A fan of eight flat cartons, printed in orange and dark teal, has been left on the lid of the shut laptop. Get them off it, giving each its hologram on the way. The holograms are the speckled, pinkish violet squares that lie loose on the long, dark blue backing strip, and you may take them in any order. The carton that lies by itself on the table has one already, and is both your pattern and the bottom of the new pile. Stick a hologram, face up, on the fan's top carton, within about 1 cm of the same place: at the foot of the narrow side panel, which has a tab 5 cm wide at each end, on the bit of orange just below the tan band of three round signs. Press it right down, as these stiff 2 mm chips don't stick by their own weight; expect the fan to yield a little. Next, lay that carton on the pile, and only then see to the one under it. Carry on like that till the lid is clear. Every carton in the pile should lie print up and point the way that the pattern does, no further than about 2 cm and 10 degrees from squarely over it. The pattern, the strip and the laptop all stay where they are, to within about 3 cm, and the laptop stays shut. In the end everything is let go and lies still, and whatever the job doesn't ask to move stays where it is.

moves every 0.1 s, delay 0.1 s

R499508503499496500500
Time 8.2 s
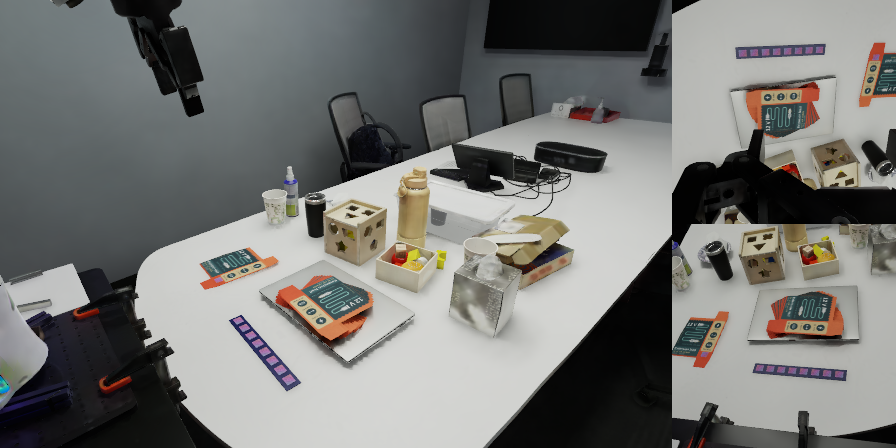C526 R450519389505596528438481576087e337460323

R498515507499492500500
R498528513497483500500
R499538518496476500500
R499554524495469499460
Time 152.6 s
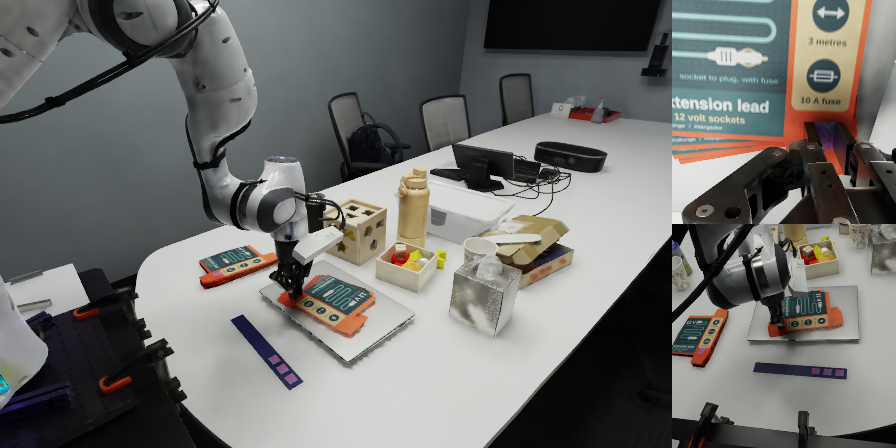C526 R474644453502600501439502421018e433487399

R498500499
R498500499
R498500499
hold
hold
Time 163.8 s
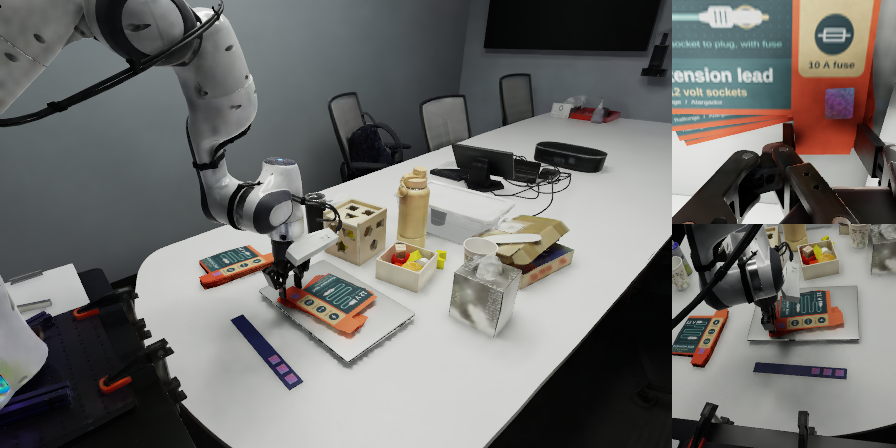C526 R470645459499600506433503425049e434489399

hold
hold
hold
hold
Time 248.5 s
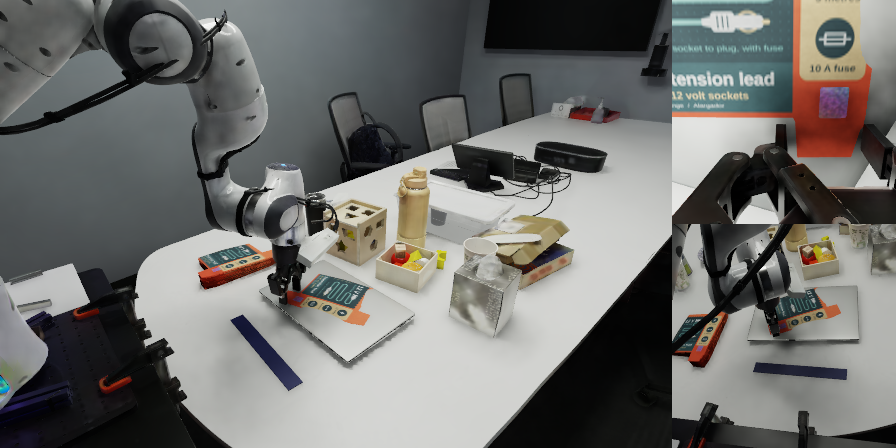C526 R470648458497600504455502411053e439493395

R498499497500500501491
R498499496499500501491
R498499496499500501491
R498499496
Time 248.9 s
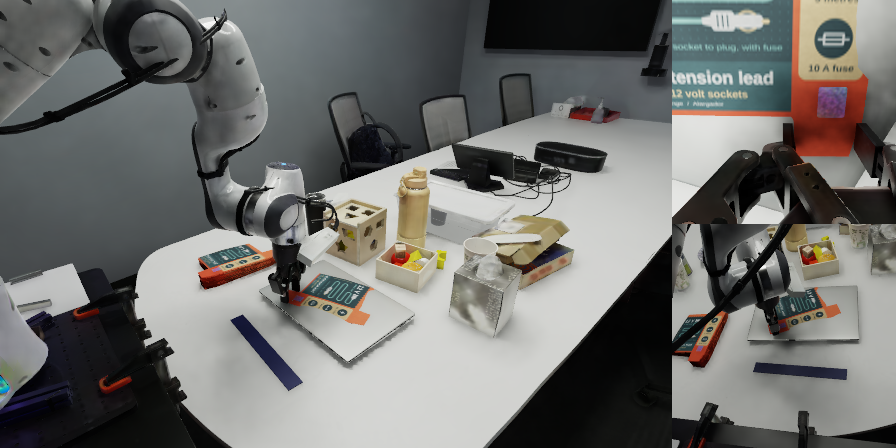C526 R470648458497600504455502411049e439492395

R498499496
R498499496
R498499496
R498499497
R498499497
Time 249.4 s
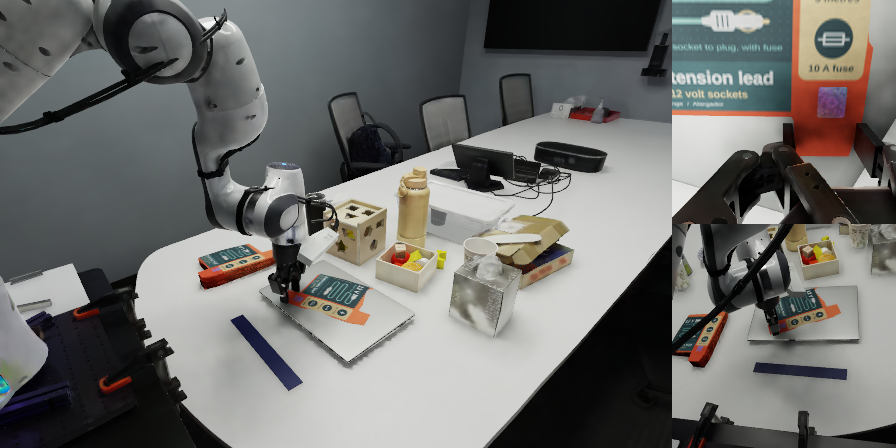C526 R470648458496600504455502410049e439492395

R499499498
R499499498
R499499498
R499499498
R499499498
R499499498
R499499498
R499499498
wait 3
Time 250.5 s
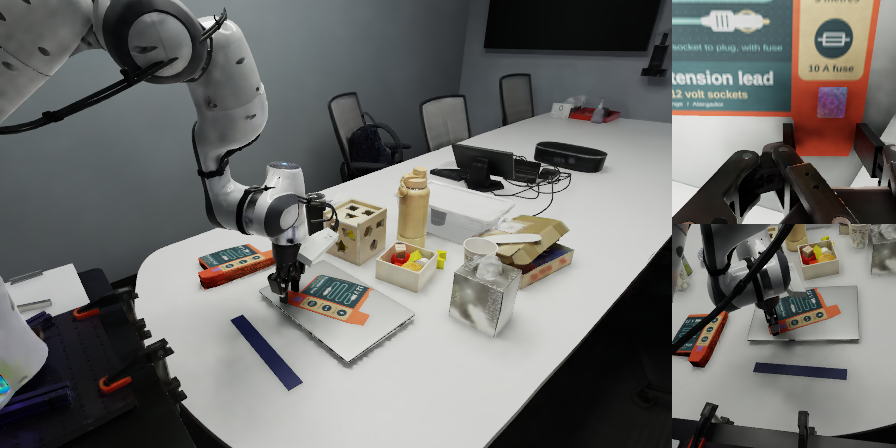C526 R470648457496600503455501411049e439492394

hold
hold
R499492502
R497484503
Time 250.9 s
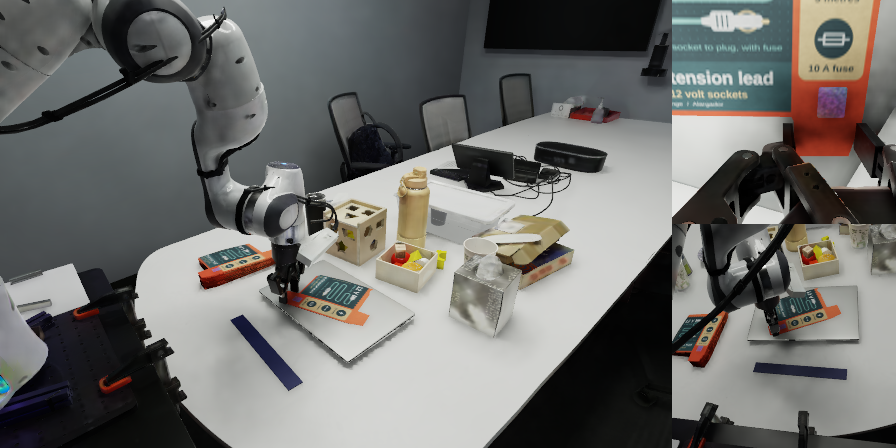C526 R469648457496600503455501410049e439491394

R487472509501498499490
R478462514501496499490
R459456515499485500490
R445455514498474501490
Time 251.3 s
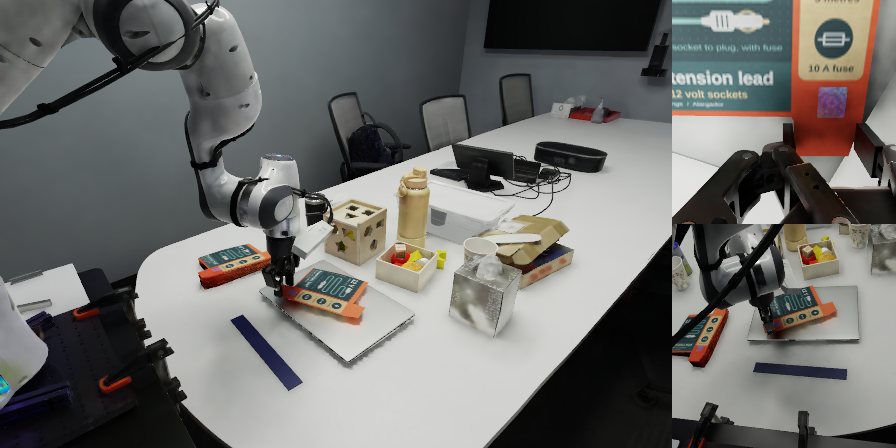C526 R465642459495600503458501409049e436487394

R434460514497464501490
R429466515496458501490
R430476518496454500490
R432484522496453499490
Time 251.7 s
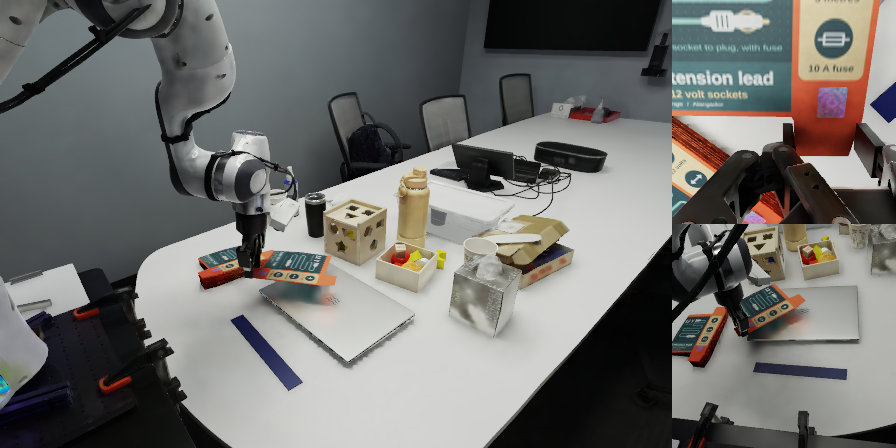C526 R443631463491600497490496401049e430478394

R439494527497452498490
R446501530497452497490
R456510532498458497490
R464517534499464497490
